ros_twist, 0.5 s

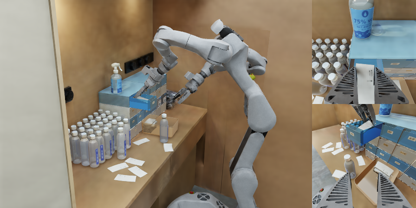R 260 -302 262, 67 36 -65, 48 -88 0, 77. L 513 -192 324, 63 -19 -75, -29 -96 -1, 51. Camera 124 1776 991, 13 -93 -34, -99 -14 0

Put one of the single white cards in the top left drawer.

right_twist: {linear: {x: 0.000, y: 0.000, z: 0.000}, angular: {x: 0.00, y: 0.00, z: 0.00}}
right_gripper: {position: 0.076}
left_twist: {linear: {x: 0.000, y: -0.002, z: -0.039}, angular: {x: -0.01, y: 0.00, z: 0.01}}
left_gripper: {position: 0.066}
